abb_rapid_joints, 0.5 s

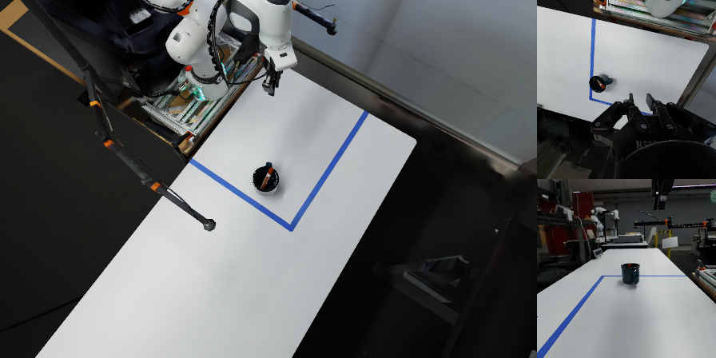R joints 1 -48 3 -160 -6 116 -7, 316 -7 341, 8 -12 -99, -21 97 -13, 35. Camera 646 -521 1310, -16 24 -96, 82 57 0
MoveAbsJ [0.7,-48.4,2.7,-159.9,-5.6,116.2,-7.5], vmax, fine, tool0;
g_MoveTo 35.2;

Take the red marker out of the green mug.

MoveAbsJ [3.6,-34.3,-15.1,-158.9,-9.9,128.3,-40.6], vmax, fine, tool0;
g_MoveTo 35.9;
